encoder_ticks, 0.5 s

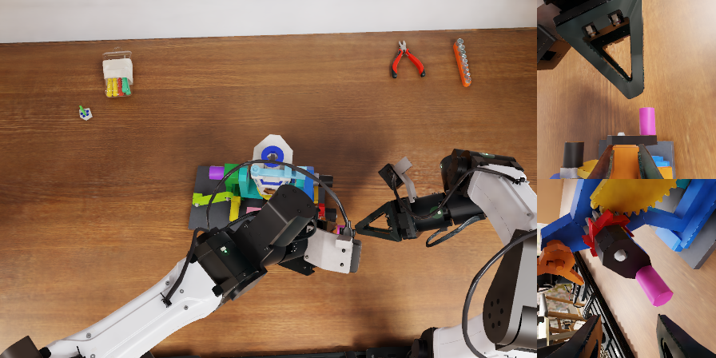R joints -11 97 56 -74 -58 -46, 235 -151 136, -5 87 -48, 31 -45 -84, 35. L joints -52 78 54 -17 11 52, 219 -79 189, 30 -69 -66, -86 11 -50, 13. Camera 33 35 906, 36 -2 -93, -4 -100 1
1922,3148,2686,1206,1394,1527,35,1455,2933,2663,1850,2171,2643,13

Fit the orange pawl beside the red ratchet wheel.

1922,3148,2686,1206,1394,1527,36,1418,2894,2580,1954,2098,2676,0
